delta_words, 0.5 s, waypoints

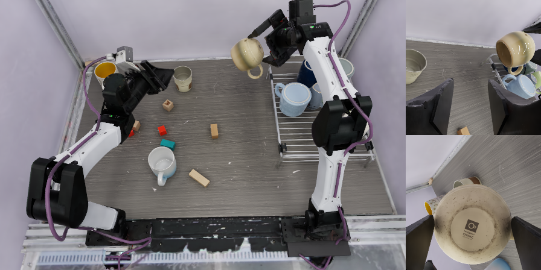R 156 678 719, -36 65 66, 55 72 -41, 89. L -147 656 603, 46 1 89, 74 -56 -37, 42. Camera 942, -4 87 50, 100 5 0

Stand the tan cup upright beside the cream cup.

R left 7 up 69 near 2 tipaway 9 ccw 1 tipleft 8 close 40 L right 16 up 3 near 11 tipaway 3 tipright 4
